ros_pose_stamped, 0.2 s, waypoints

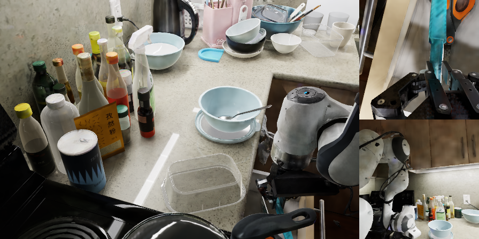R 410 89 -82, -2 0 -100, 84 55 -2, 20. Camera 364 658 593, 41 -68 -61, -85 -52 0
pose: {position: {x: 0.4100, y: 0.0891, z: -0.0822}, orientation: {x: -0.476, y: -0.879, z: 0.003, w: 0.011}}
gripper: {position: 0.0198}

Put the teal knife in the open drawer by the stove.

pose: {position: {x: 0.4137, y: 0.0865, z: -0.0944}, orientation: {x: -0.473, y: -0.881, z: 0.001, w: 0.000}}
gripper: {position: 0.0003}
